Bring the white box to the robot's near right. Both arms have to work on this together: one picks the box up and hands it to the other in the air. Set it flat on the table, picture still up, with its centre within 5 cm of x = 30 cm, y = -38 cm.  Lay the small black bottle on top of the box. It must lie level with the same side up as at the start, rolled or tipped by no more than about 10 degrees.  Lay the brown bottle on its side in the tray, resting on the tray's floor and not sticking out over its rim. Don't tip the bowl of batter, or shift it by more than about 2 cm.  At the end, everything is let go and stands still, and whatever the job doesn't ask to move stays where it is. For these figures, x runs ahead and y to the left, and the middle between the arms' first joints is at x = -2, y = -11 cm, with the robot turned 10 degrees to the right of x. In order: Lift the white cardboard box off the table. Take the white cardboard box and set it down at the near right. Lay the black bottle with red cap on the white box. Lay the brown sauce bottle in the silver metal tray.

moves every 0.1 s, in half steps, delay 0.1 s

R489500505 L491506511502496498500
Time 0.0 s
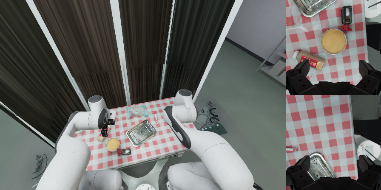C547 R550704364500600499508499400085e561619247 L429707355499600495504495400085e435618241

R479502509500502504500 L482510520502492498500
R448502520499502508500 L459526547505482491500
R421506532499504512500 L438544570507470487500
R385508546498506516500 L413566599506460483500
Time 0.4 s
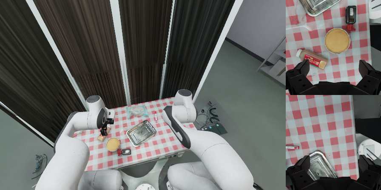C547 R546703365497600501508501400085e561618248 L425708359501600500509500400085e434616245

R362514559496508519500 L400580619506452479500
R347518567492510521500 L393588636505448475500
R342520574493510523500 L390592644505446475500
R342520575491510523500 L389594648505448475500
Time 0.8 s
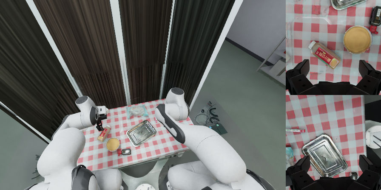C547 R526703372486599503506503400085e561615257 L410717375512599510534505406085e431612262

R342520577491510523500 L389594648505450477500
R344520575491510523500 L389594646506452479500
R342520575493510523500 L387596647508452479500
R357518568492510521500 L389600646510452479500
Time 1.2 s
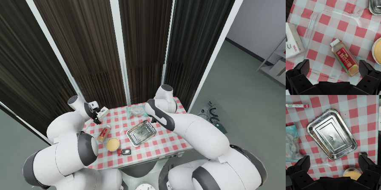C547 R504705382474597502502503400085e558611271 L395728395519596520558505419085e426613288

R372518560494510517500 L391604646510452479500
R403514546493508513500 L401602635510456481500
R428512537495506511500 L414600625508460483500
R455508524495506507500 L437582598507470487500
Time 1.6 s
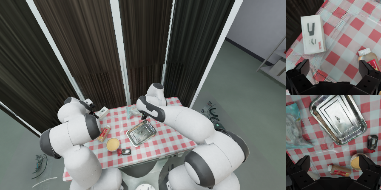C547 R488706389468595502500502400085e555610283 L380741413523593530577502436085e421620310

R474506515495506505500 L457566578507480489500
R483506508497504504500 L476540551505488493500
R486506504496504502500 L488522532505494495500
R488506503496504502500 L494510519
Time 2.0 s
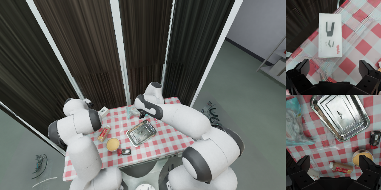C547 R487706390467594502499502400085e554610285 L375748421523591533582500443085e418626320

R488506503 L497506512
R488506503 L497506510
R490506503 L499508510
R494506503 L499508508
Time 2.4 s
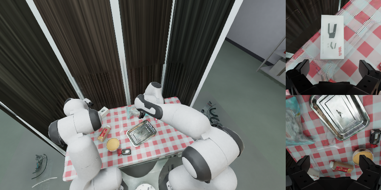C547 R486706390466594501497500400085e553611286 L375748422524591534583500444085e417627321

R496502502 L497510506
L497510504
L497506504
L498504502
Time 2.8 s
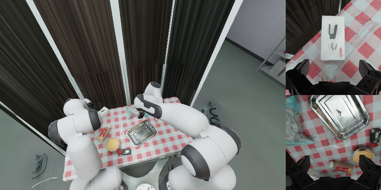C547 R485707391466594501497500400085e553611287 L375749423524590535583500444085e417627322

hold
hold
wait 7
L505520509
L510544519
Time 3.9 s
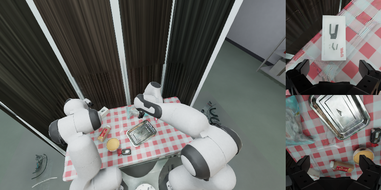C547 R485707391466594501497500400085e553611287 L375749423524590535583500444085e417628323

L516572528
L516586534
L514588537
L508576533
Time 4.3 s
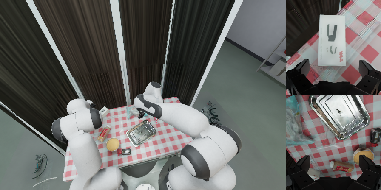C547 R485707391466594501497500400085e553611287 L379759426524590535583500444085e416632327

L501554528
L499538524
L498528520
R502502498 L500524518
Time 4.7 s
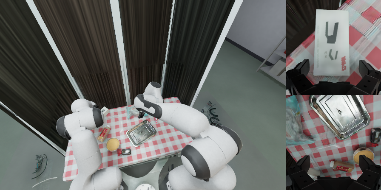C547 R485706391466594501497500400085e553611287 L380766429524591535583500444085e415637332

R502504498 L502524516
R502504498 L502524516
R502504498 L502524516
R502502498 L500524516
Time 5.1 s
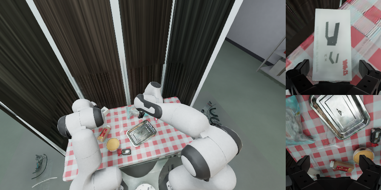C547 R485707391466594501497500400085e553611287 L380769430524591535583500444085e415639334

L500522514
L497516512
L497512510
L497506508
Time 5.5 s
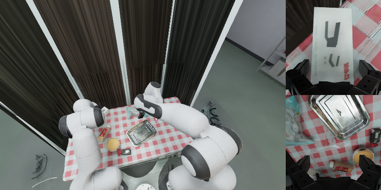C547 R485707391466594501497500400085e553611287 L381771431524591535583500444085e415640335

L497504508
L497504508
L497504508
L499504506
L498504504
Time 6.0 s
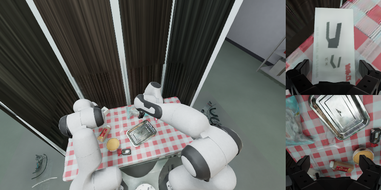C547 R485707391466594501497500400085e553611287 L381771432524590535583500444085e414641336

hold
hold
hold
hold
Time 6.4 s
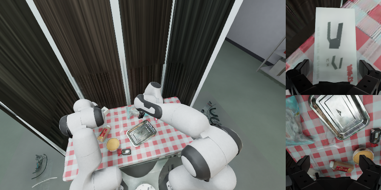C547 R485707391466594501497500400085e553611287 L380772432524590535583500443085e414641336

hold
L500498498500500500460
L500498498498500500460
L500498498498500500460
L502498498498500500460
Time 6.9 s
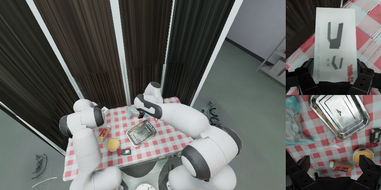C547 R485707391466594501497500400085e553611287 L380772432524590535583500444063e414642336

L502500498498500500460
L502500498498500500460
L502500498498500500460
hold
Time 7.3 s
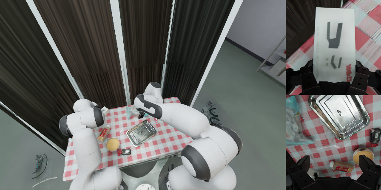C547 R485707391466594501497500400085e553611287 L380772432524590535583500444057e414641336

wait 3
L502488498
L502476498
L511442493498506500490
L521408487498510500490
L551376472498522500490
L579352454498530500490
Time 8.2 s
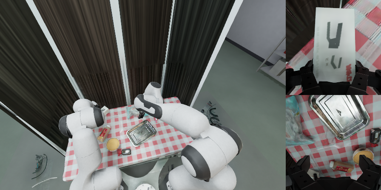C547 R485707391466594501497500400085e553611287 L381766433525590535580501440057e416638333

L616358428498540498490
L644372404496546498490
L662396388496552500490
L669416379496556500490
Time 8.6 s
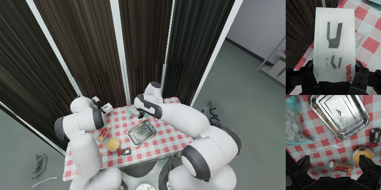C547 R485707391466594501497500400085e553611287 L398749428532590529565501424057e421628323

L670430377498556500490
L668438377498556502490
L664442377498556502490
L664444377498558502490
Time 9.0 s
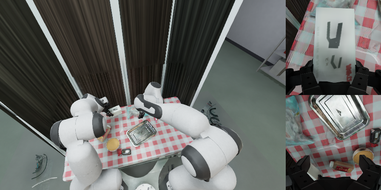C547 R485707391466594501497500400085e553611287 L424742416539590518542500409057e427619311

L663446380500558502490
L659448380500558502490
L644454388500552504490
L628458394500548504490
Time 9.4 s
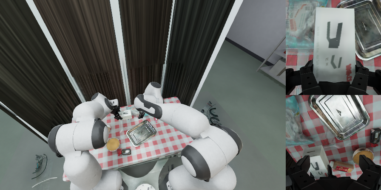C547 R485707391466594501497500400085e553611287 L449736403543590506515500401057e432615301

L590466413500536504490
L560472428500528504490
L524480447500518504490
L503486459500512504490
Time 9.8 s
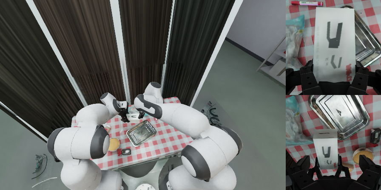C547 R485707391466594501497500400085e553611287 L463733396544590500500500400057e435613296

L492488465498506504490
L490488467
L490486469
L492486469
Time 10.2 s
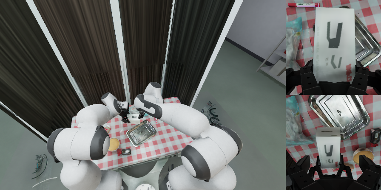C547 R485707391466594501497500400085e553611287 L463733395543590499498500400057e435613295

L493486473
L493488479
L497492488
L500496496
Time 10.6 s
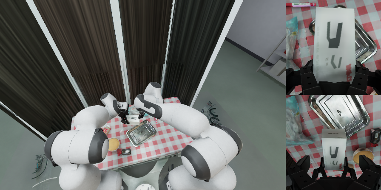C547 R485707391466594501497500400085e553611287 L462732391542591499497500400057e435612292

hold
L503504506
L503504506
L503504506
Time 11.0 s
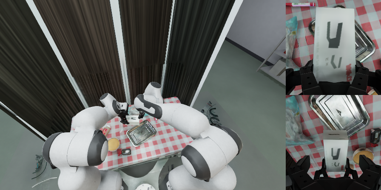C547 R485707391466594501497500400085e553611287 L462731391542591499498500400057e435612290

L503504506
L501504506
L501504506
L501504506
L501504506
R492526497 L501504506
R485550494500502500500 L501504506
R475578493 L501504506
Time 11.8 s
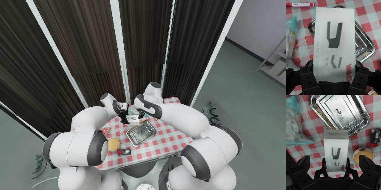C547 R485708391466594502497500400085e553611287 L462731391542591499498500400057e435612290

R467590494 L501504506
R464590498 L501502506
R464580502 L501502506
R472558505 L500500504
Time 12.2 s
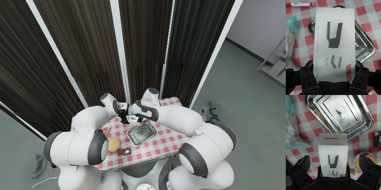C547 R482720389467594503496501400085e551611291 L462732391542591498498499400057e435612291

R475546507
R479536507
R479530507
R478528505
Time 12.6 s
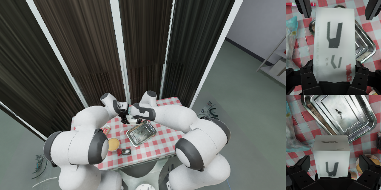C547 R480725389467595502496501400085e549612296 L463732391542591498498499400057e435612291

R480528504
R480530504
R480530504
R482530504
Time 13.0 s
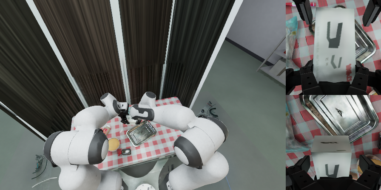C547 R479728389467595502495501400085e548612297 L463732391542591498498499400057e435612291

R484524504
R486518504
R486514504
R488510503
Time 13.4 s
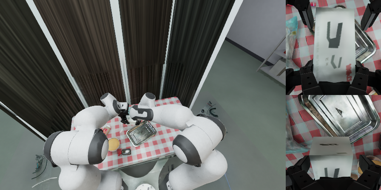C547 R478730389467594502495501400085e547613299 L462732392542591498498499400057e435612291

R488508503
R493506505
R495502505
R495498507
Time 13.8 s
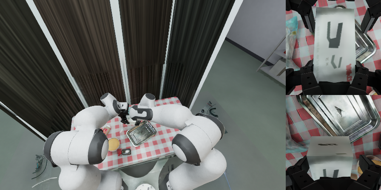C547 R477731389466594501496500400085e547613300 L463732392542591499498499400056e435612291

R497496506
R498496504
hold
hold
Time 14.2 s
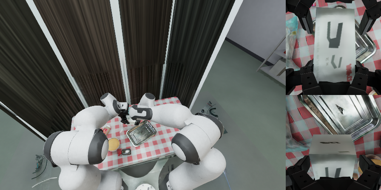C547 R477731390466594502496500400085e547613301 L463732392542591499498499400056e435612291

hold
hold
hold
hold
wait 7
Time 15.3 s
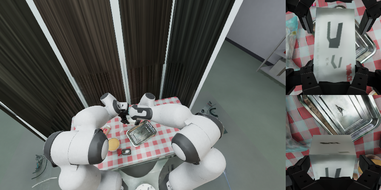C547 R477731390466594501496500400085e547613301 L463732392542591499498499400056e435612291

R500500500500502500460
R500500500500502500460
R500500500500502500460
R500500500500502500460
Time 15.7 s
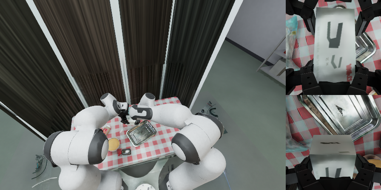C547 R477731390466594501496500400059e547613301 L462732391542591498497499400056e435612291

R500500498500500500460 L500496502
R500500498500500500460 L500494502
R500500498500500500460 L500494504
R500500498500500500460 L500494504
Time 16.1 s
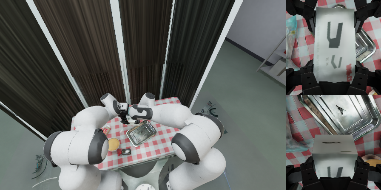C547 R477731390466594501496500400057e547613301 L462732391542591498497499400056e435612291

R500500498 L500494504
R500500498 L500494504
L500494504
L500494502
L500494502
L500494502
L500496502
L500496502
L502496502
L502496502
L502496502
L502496502
R500502496 L502496502
R500502496
R500502496
R500504496
R500504496
R500504496 L500496502500500498529
R500504496 L500496502500500498529
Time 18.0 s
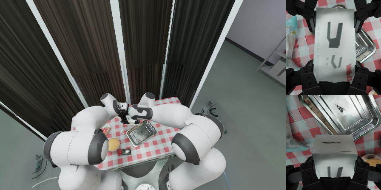C547 R477730390466594501496500400057e547613301 L462732391542591499497500400056e435612291

R500504496 L496486502500500498529
R502504498 L492478501500500498521
R502498504 L473468495500498500509
R501494510 L459462493498494502500
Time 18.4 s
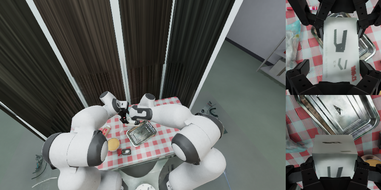C547 R477732389466594500496499400057e547613301 L463726392544590499496501400085e434611288

R515494508502496500490 L436460490495486507500
R531494506502492500490 L421462483491478511500
R559494503502482500490 L412490474486472516500
R584492498502476502490 L412516470484466518500
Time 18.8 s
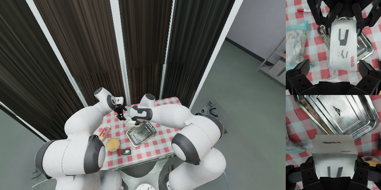C547 R479733388466594499499499400057e547613300 L455714394543590504505502400085e433611282

R586488498502476502490 L426536469484470516500
R594482493502476502490 L431556466484468516500
R597478488502474504490 L431566462484468516500
R591476485502474504490 L431570462486468516500
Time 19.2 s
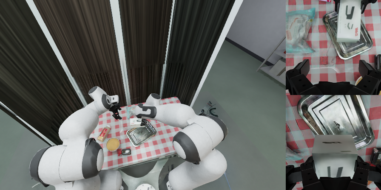C547 R491735388467594494512498401057e549613300 L446714393538592506521497402085e433610279

R595480483502472504490 L429572462486466518500
R597484482502472504490 L427572462486464520500
R593486483502472502490 L431570462488466520500
R597490484504472502490 L431570462488466518500
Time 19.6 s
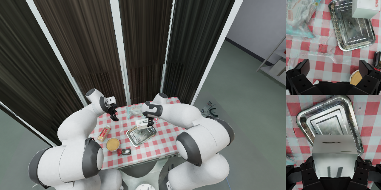C547 R504736385467594490526498403057e552612297 L437718391532594507537494407085e433610279

R601492484504470500490 L431572460488466518500
R599494484504470500490 L433572462488468518500
R603498484502468498490 L433574462488466518500
R605500483502468498490 L433576462488466518500
